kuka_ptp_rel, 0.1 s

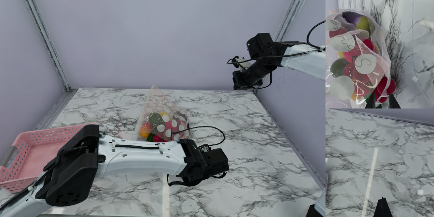R joints 11 111 104 -49 0 0, 490 -313 204, 54 10 -83, 18 -98 0, 0. L joints -74 145 121 -57 -53 3, 267 -59 60, 80 12 -59, -56 -23 -80, 19. Camera -89 2 574, 76 -1 -65, 0 -100 2

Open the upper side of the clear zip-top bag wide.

L: PTP_REL {A1 0.13, A2 0.13, A3 -0.10, A4 0.39, A5 -0.02, A6 0.26}
L: GRIP(20.0)
